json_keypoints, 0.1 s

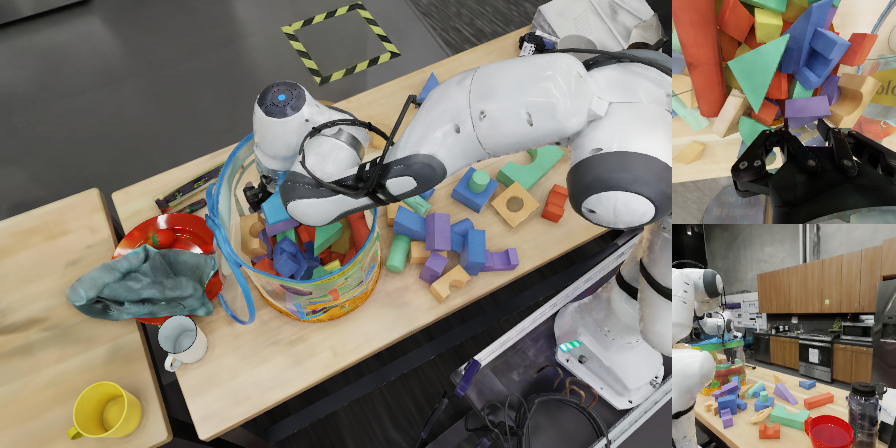R 549 386 127, 8 6 -99, 24 97 8, 54. Camera 83 585 1030, 36 -26 -89, -59 -81 0
{"arm": {"points": [538.8, 378.3, 246.6, 540.1, 350.0, 124.2, 557.5, 421.8, 130.3]}}

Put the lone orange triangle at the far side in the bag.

{"arm": {"points": [539.3, 379.1, 249.7, 540.6, 350.6, 127.4, 558.1, 422.7, 133.4]}}
